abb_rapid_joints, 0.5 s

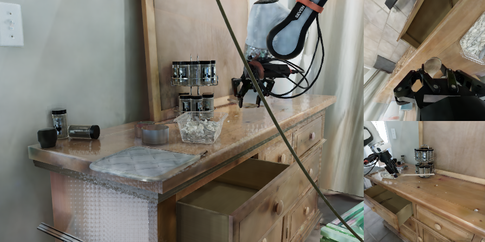R joints -6 -7 2 -150 -32 159 60, 501 -45 380, 30 -21 -93, 57 82 0, 55. Camera -231 906 547, 74 -65 -19, -66 -75 0
MoveAbsJ [-6.0,-6.9,1.7,-149.7,-31.5,158.7,59.7], vmax, fine, tool0;
g_MoveTo 55.5;

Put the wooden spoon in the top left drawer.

MoveAbsJ [4.5,-31.0,9.3,-159.7,-9.0,126.9,74.6], vmax, fine, tool0;
g_MoveTo 14.8;
